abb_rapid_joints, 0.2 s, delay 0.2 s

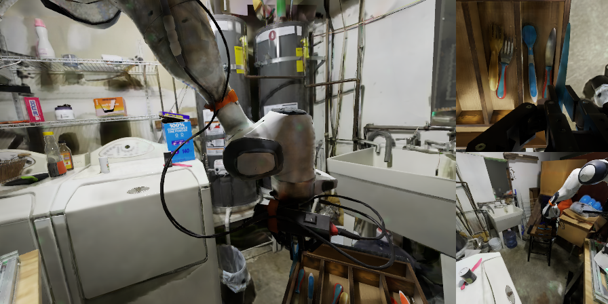R joints -20 39 -5 -115 27 159 -64, 562 -263 -88, 16 5 -99, -27 96 0, 11. Camera 168 -464 242, 68 71 -16, 71 -70 -7
MoveAbsJ [-20.1,39.0,-5.2,-114.6,26.7,158.7,-63.6], vmax, fine, tool0;
g_MoveTo 11.1;

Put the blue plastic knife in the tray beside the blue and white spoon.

MoveAbsJ [-21.7,49.8,-3.3,-106.3,28.5,161.5,-65.7], vmax, fine, tool0;
g_MoveTo 0.4;
